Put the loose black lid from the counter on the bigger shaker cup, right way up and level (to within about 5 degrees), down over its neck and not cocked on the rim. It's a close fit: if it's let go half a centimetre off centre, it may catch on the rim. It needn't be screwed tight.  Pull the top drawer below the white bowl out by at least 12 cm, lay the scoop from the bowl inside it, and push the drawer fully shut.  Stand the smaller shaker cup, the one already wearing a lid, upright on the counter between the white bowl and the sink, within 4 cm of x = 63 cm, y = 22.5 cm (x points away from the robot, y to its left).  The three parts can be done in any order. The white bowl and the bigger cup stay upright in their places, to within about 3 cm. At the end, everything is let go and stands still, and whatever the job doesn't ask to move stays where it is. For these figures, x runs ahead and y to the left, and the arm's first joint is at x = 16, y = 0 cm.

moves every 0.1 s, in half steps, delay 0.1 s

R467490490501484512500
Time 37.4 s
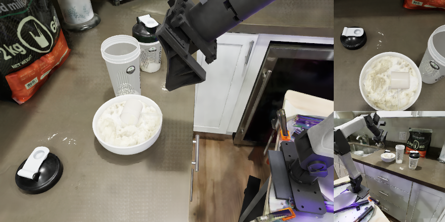C549 R504569333427568512517502598074

R435482479499470523500
R397486474501456531500
R370502473501448531500
R349538480502444526500
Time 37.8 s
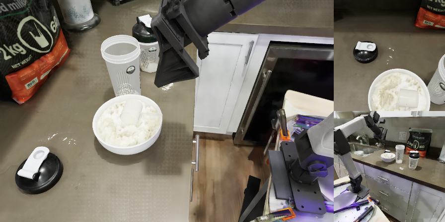C549 R497564330418557502505503600074

R339570484501442522500
R350598484503444520500
R364616482502446518500
R382630482501452512500
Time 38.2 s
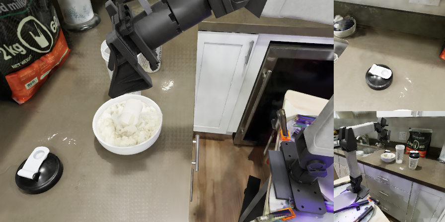C549 R475572328414547481480502598074

R396634487498456509500
R416626492499466504500
R433616494499472502500
R454596497498478500500
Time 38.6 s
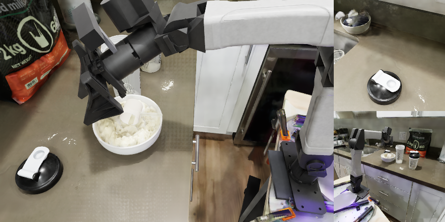C549 R459588326417542465462502592074

R467584498497484497500
R482568502499490494500
R491558504499494494500
R497550503499496494500
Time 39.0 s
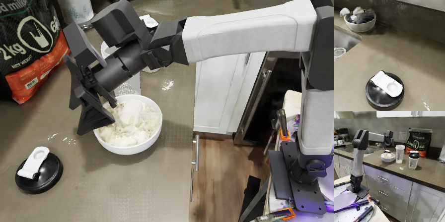C549 R455594325418540459456501590074

R497548505498496492500
R500552506500496490500
R501554506499498488500
R501552506499498488500
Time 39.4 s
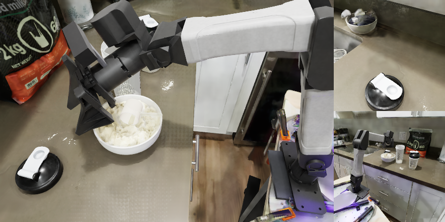C549 R454594326418539458455500589074

R504540501498500490500
R506526499499500494500
R506512499
hold
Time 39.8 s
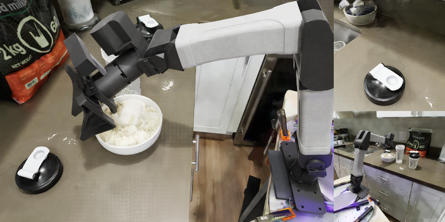C549 R454600326420543458455503589074

R500496500
R500496500
R500496498
R500496500
R500496500
R500496500
R498494500
R498494500
R498494500
R481490480494486508500
R464484462490472517500
R431498447484462520500
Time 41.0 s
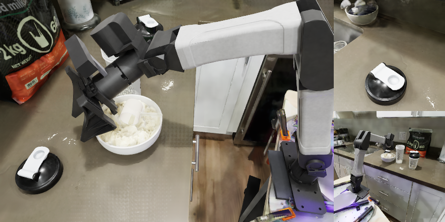C549 R454600325421541455452504588074

R405512441483456523500
R393518444485460522500
R398518445487464524500
R421516447490472519500
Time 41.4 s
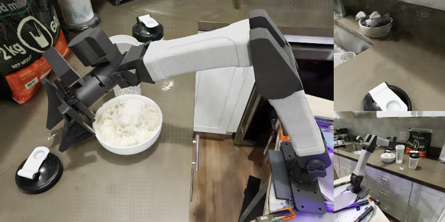C549 R439606321426530439438505578074

R438514451492478516500
R463516460494486510500
R478520468495490503500
R488512476496494501500
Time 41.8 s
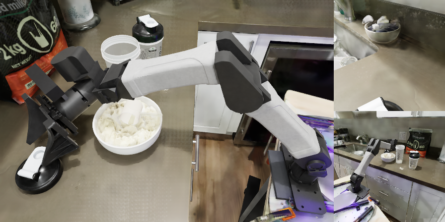C549 R431611315431524432430503572074

R491502482
R492496485
R492494485
R492494485
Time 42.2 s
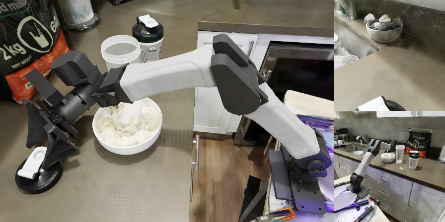C549 R430613315432524431429503571074

R492496485
R495498487
R498502490
R499504496
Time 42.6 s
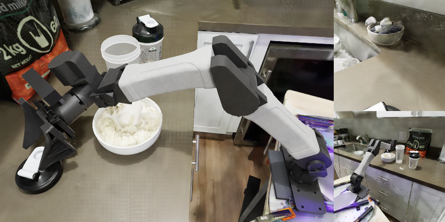C549 R429612313432522430429503570074

hold
hold
hold
hold
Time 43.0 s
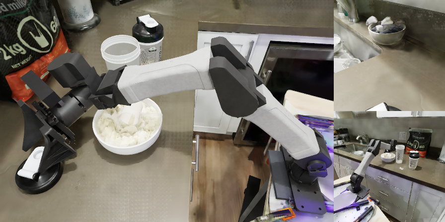C549 R429612313433522430428504570074

R500500502500502500460
R500500502500500500460
R500500502500500500460
R500500502500502500461
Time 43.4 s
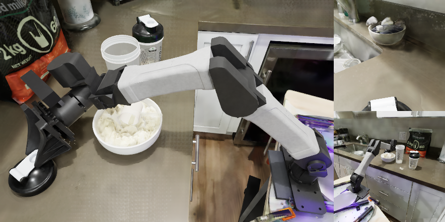C549 R429612312433522430428504570035

R500500502500502500469
R500500502500502500470
R500500502500502500470
hold
R504490501501502496490
R511478501500502492490
R504442507500506498490
R499408513500510502490
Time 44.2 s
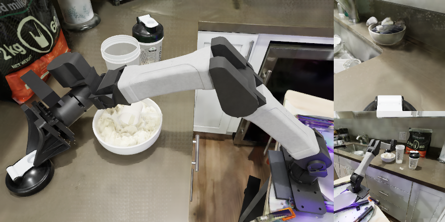C549 R429612312433523430429505570031

R522378521499518504490
R547356530498526507490
R578340538497532505490
R589322550496538509490
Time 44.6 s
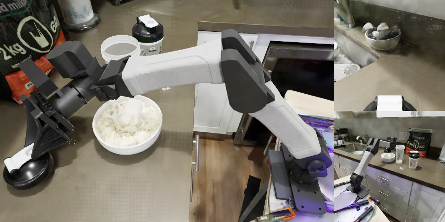C549 R432604314429524434434508574031

R587316561499542513490
R589328567499546513490
R594352570500550508490
R604378571499554502490
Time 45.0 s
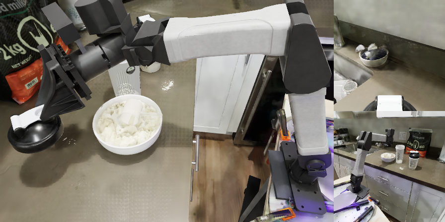C549 R445579321417519448448505585031

R618404578497560497490
R628420584497564495490
R640440589498568490490
R645452594500570490490
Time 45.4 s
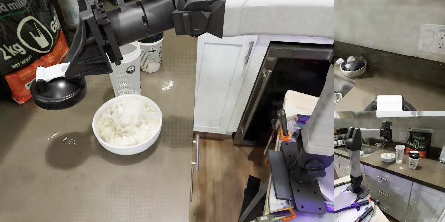C549 R461563331405516472472504596031

R651474594499572486490
R655492593498572484490
R654504588498568482490
R648508583498566484490
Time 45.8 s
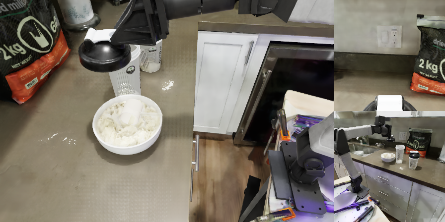C549 R481555343402517504505503600031

R631508571499556486490
R615508558499548488490
R589510542500536490490
R569512528498526490490
